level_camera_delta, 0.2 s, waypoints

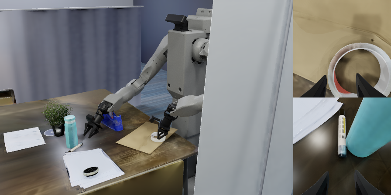R -375 845 1620, -47 62 -63, -87 -18 46, 36. L 79 855 1626, -41 91 6, 11 -2 99, 41. Base. Head 0 58. Camera 895, 0 34 94, 100 0 0

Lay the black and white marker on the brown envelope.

R500500500500500500499 L510476494499500500501 E500501
